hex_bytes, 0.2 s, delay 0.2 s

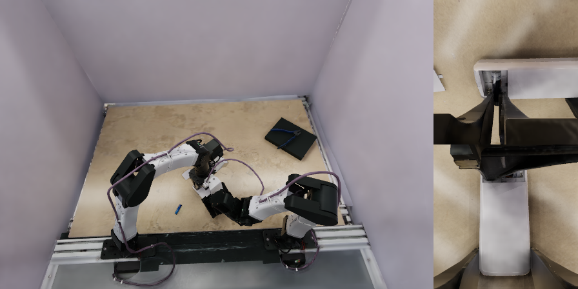R -30 926 346, -54 60 60, 74 0 67, 54. L -96 911 409, 3 100 3, 66 0 -75, 9. Camera 945, -1 83 56, 100 2 0

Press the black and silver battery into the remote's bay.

8008008008088007FADA88018088108157FE801BDF
